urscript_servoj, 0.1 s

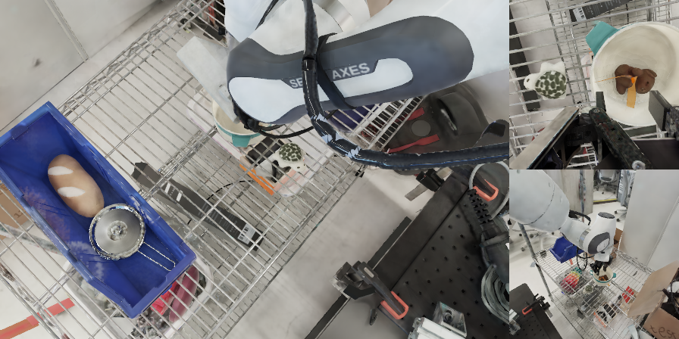R joints 4 42 1 -96 -2 138 102, 679 60 97, 1 -1 -100, 99 -10 1, 48. Camera 417 325 748, 25 -24 -94, -70 -71 0
servoj([0.0744, 0.7407, 0.0195, -1.6783, -0.0288, 2.4171, 1.7794])
rq_move(118)

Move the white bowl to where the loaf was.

servoj([0.0645, 0.6760, 0.0341, -1.7959, -0.0401, 2.4933, 1.7210])
rq_move(147)
